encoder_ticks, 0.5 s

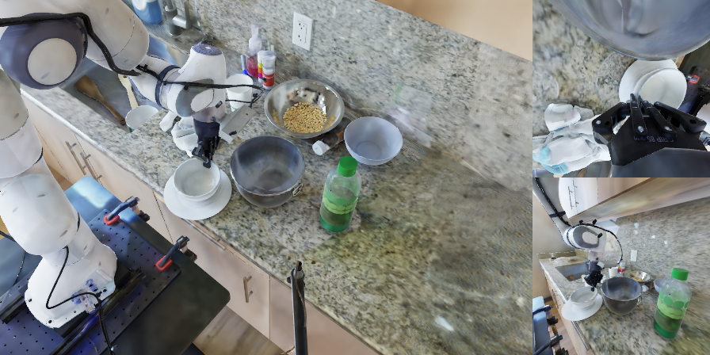R joints -12 8 9 -144 -7 140 -103, 408 -35 228, -20 -5 -98, -95 -25 21, 8. Camera -66 -632 1181, 45 37 -81, 63 -78 -1
1906,2139,2146,407,1966,3643,872,8

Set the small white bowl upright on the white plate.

1906,2136,2146,394,1963,3654,874,40
